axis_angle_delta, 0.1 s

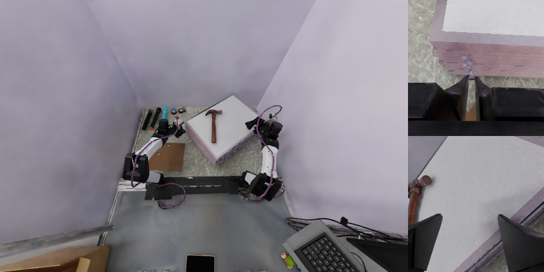R 341 -351 252, 93 15 -33, -4 -85 -52, 87. L 360 138 154, 55 -73 -40, -79 -61 2, 10. Camera -170 18 977, 51 -3 -86, -2 -100 3

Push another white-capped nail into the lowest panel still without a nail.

right position: 0.0 0.0 0.0; rotation: -0.44 -0.75 0.49 0.1
left position: 1.1 -0.8 1.6; rotation: -0.53 -0.84 -0.12 2.9; gripper: 0.3
